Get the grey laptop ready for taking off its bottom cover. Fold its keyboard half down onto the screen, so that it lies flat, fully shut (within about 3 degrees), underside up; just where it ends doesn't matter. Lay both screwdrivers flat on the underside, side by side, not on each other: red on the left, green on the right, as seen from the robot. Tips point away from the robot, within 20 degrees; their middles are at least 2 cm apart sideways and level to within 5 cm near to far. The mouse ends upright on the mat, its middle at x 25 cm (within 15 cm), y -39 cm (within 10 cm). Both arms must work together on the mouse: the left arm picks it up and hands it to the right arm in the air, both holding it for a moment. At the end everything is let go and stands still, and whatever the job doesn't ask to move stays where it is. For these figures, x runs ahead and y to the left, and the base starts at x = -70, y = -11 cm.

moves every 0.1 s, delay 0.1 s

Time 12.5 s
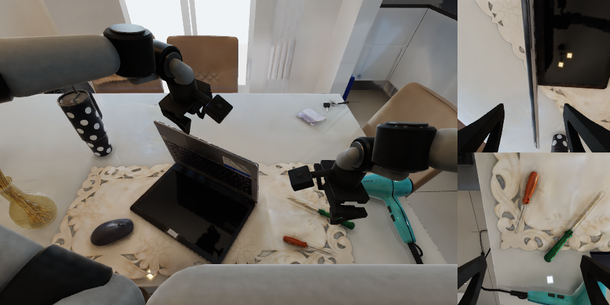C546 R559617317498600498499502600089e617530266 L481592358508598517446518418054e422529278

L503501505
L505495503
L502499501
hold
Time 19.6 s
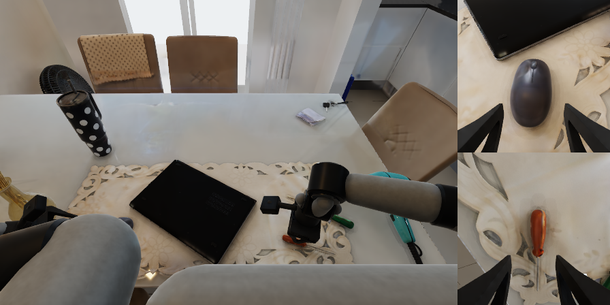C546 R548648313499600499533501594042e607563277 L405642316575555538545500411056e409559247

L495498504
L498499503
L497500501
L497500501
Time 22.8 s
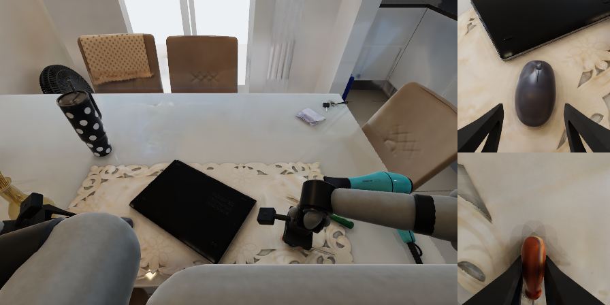C546 R548662314499600500532500595019e603568279 L404641317575553540547499412056e409560247

R492463508501488499490
R490464509501485499490
R480471510501481499490
R468476513502477501490
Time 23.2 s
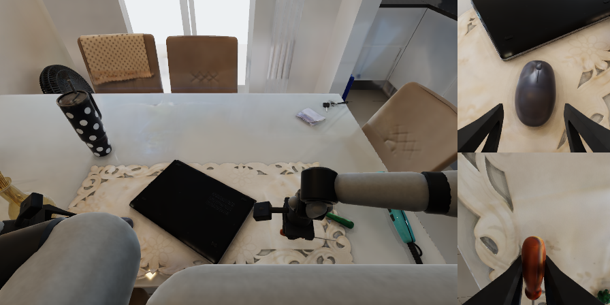C546 R543649315500600498512502599019e602555284 L404641317575553540547499412056e409560247

R455485515501472501490
R452493517501469500490
R444495517502467500490
R442495516502466500490
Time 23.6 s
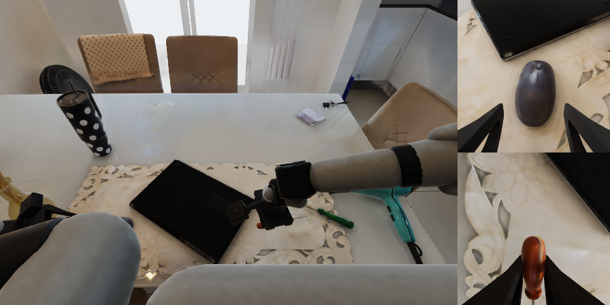C546 R526645319499600499472501596019e591547294 L404641317575553540547499412056e409560247

R441495515501465500490
R442496515501465500490
R443496514501465500490
R444497513500465499490
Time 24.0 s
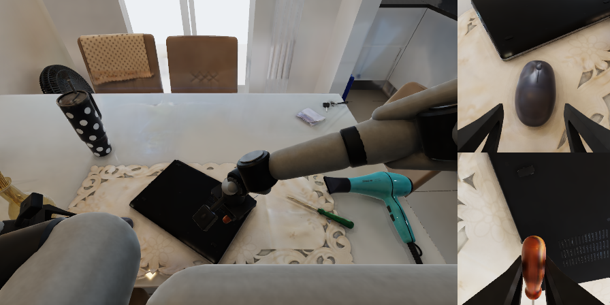C546 R502644325498600499429499570019e573545302 L404641317575553540547499412056e409560247

R444497513500466499490
R443497513501467500490
R448498511501471501490
R456503506500474500490
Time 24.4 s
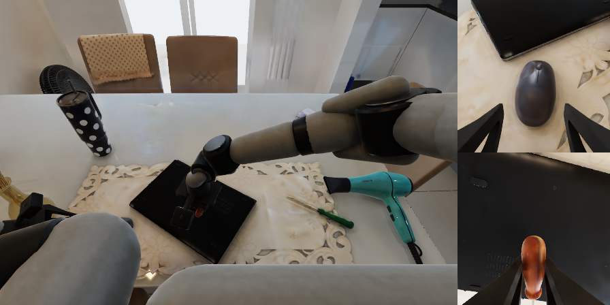C546 R484644331500600500406500533019e557546305 L404641317575553540547499412056e409560247

R468511505499479500490
R475517503499482500490
R484521499500487500490
R489520498500491501490
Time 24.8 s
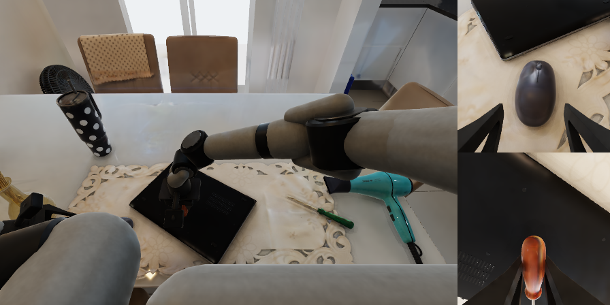C546 R471650334501600500400501499019e540552303 L404641317575553540547499412056e409560247

R493515498499495502490
R495510499
R498508500
R497508499
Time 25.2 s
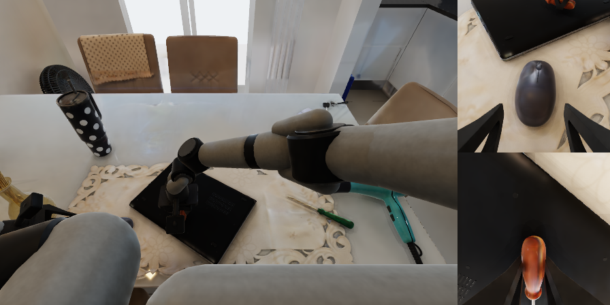C546 R469656334500600500400500493019e534556301 L404641317575553540547499412056e409560247

R497504500
R498501500
R498499500
hold
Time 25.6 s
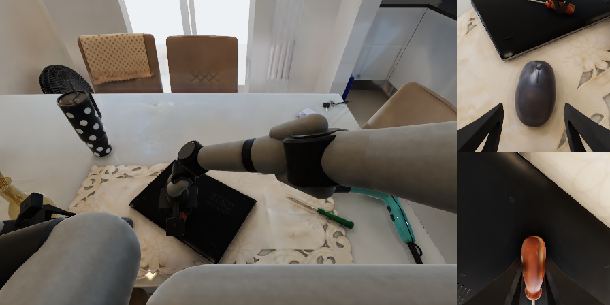C546 R468657333500600499400500493019e533557300 L404641317575553540547499412056e409560247

hold
R500499502
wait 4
R500500500500500500524
R500501500500500500524
R500500500500500500521
hold
hold
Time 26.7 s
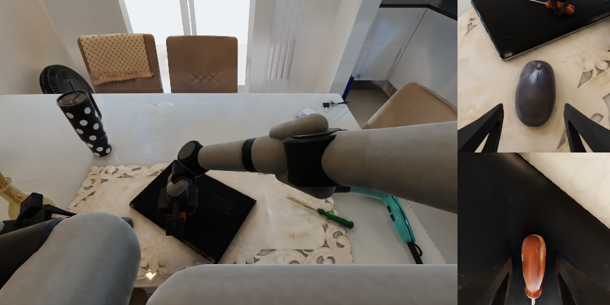C546 R468657333499600499400499493041e533557300 L404641317575553540547499412056e409560247

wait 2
R500496500500499499500
R500491500500498499500
R501478500500495499500
R503468500500493498500
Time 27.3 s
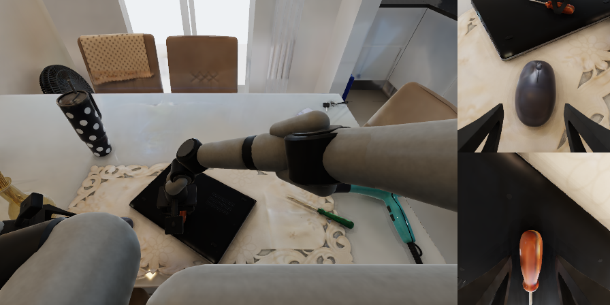C546 R467654333499600499400499491041e534555301 L404641317575553540547499412056e409560247

R512469503501492498500
R519474503501491498500
R533486503501491497500
R542493502501491497500
